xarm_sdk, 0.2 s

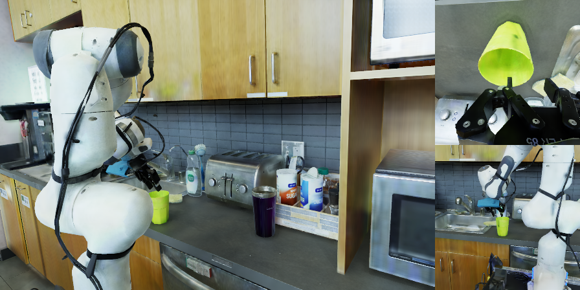R 424 366 130, 45 -9 -89, 6 100 -7, 55. Camera -253 -549 488, 75 63 -17, 64 -77 -5
arm.set_servo_cartesian([423.6, 365.6, 129.7, -175.8, 27.3, 178.2])
arm.set_gripper_position(537)

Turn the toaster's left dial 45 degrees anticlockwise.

arm.set_servo_cartesian([457.2, 338.0, 151.5, -180.9, 28.6, 175.3])
arm.set_gripper_position(531)
